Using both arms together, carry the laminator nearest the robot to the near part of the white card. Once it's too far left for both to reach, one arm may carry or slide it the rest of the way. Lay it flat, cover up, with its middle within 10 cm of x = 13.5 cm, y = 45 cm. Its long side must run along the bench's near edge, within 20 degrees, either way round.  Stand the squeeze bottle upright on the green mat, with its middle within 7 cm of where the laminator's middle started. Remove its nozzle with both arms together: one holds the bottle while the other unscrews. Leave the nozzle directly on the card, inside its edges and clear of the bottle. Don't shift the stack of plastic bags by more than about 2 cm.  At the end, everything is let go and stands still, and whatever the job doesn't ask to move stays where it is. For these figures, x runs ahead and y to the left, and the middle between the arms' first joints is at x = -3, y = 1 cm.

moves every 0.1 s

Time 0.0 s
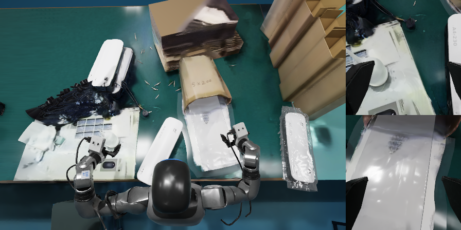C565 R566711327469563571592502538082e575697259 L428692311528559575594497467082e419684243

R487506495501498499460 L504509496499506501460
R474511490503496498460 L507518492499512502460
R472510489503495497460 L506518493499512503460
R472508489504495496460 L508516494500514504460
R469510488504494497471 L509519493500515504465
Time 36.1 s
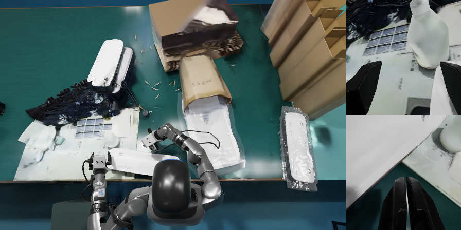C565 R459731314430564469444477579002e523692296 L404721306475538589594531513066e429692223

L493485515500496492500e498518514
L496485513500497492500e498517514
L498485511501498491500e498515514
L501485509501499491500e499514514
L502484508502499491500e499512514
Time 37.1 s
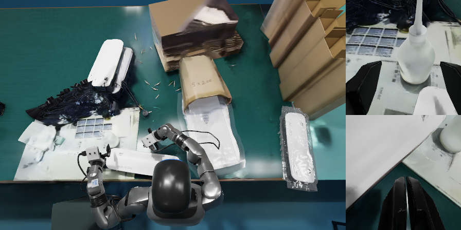C565 R459731314430564469444477579002e523692296 L406715312485544588599501516066e429704233

L504489503502502498500e499503507
L502490502e499502505
L500491502e499501503
L500491502
L499491502
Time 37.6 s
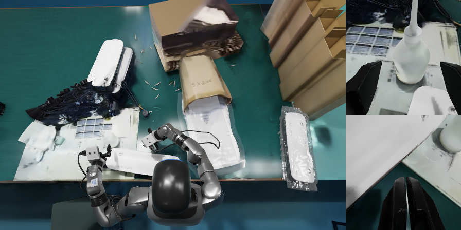C565 R459731314430564469444477579002e523692296 L408714312488545588599498515066e429705235

L499491502
L498491502
L499493502
L499495501
L499497501
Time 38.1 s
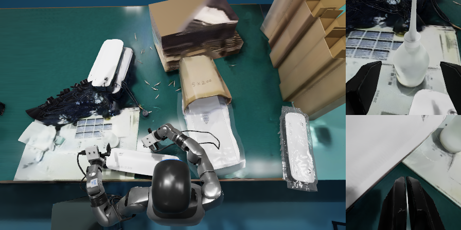C565 R459731314430564469444477579002e523692296 L408712313488543589599499514066e429705235

hold
hold
hold
hold
R515500499498504501540 L500504509500500499492
R529501497496507503540 L499507519500500499492
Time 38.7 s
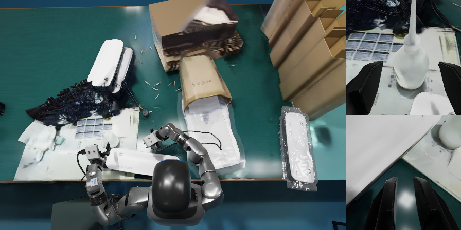C565 R463731315429564471447478582027e527693296 L408712315488542590599499514061e428705237

R537500493495509505532 L500512525
R520497490496505505513 L499511517
R520495492497505505500 L499511514
R526496494496507506500 L499510516
R536497495495510506500 L499510520
